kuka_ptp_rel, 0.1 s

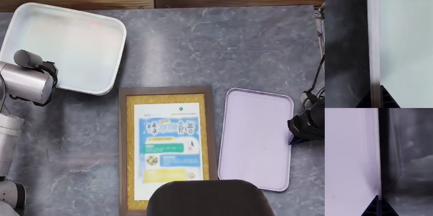R joints -38 -63 45 -64 -94 80 -82, 280 -374 19, -20 28 -94, -18 -95 -25, 2. L joints -34 47 -13 -87 43 85 -5, 471 342 99, 30 7 -95, 93 -23 28, 7. Camera 132 30 1123, 24 -1 -97, -4 -100 0

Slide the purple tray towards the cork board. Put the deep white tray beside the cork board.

R: PTP_REL {A1 0.91, A2 -0.60, A3 -1.08, A4 0.94, A5 -2.35, A6 0.37, A7 -3.13}
R: GRIP(0.0)
L: PTP_REL {A1 1.96, A2 1.42, A3 0.78, A4 -1.57, A5 1.70, A6 -0.79, A7 2.61}
L: GRIP(0.0)
